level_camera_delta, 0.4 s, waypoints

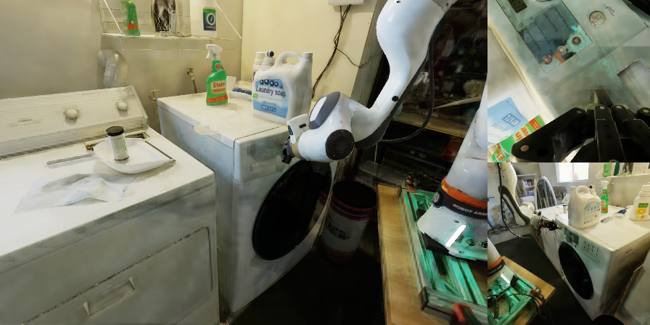R 164 355 785, -17 43 89, -36 81 -46, 0. Camera 312, 2 48 88, 100 -4 0

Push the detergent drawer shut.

R500503501498499498499
